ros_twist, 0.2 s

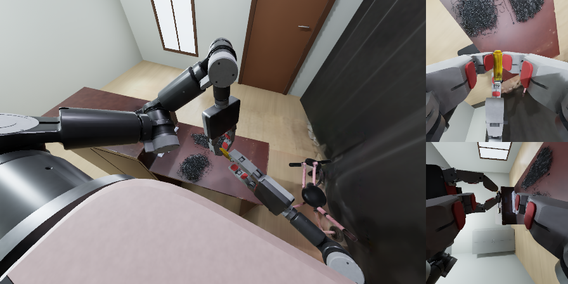R 365 92 278, 39 92 -11, -4 -10 -99, 97. L 396 156 266, -4 -9 -99, 92 -40 0, 17. Base. Head 28 55. Camera 70 39 834, 51 26 -82, 47 -89 0

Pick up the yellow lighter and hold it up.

right_twist: {linear: {x: 0.055, y: 0.080, z: -0.042}, angular: {x: 0.01, y: 0.01, z: 0.01}}
right_gripper: {position: 0.084}
left_twist: {linear: {x: 0.001, y: 0.002, z: 0.001}, angular: {x: 0.00, y: -0.01, z: 0.00}}
left_gripper: {position: 0.016}
cmd_vel: {linear: {x: 0.000, y: 0.000}, angular: {z: 0.00}}
head: {pan: 0.00, tilt: 0.00}
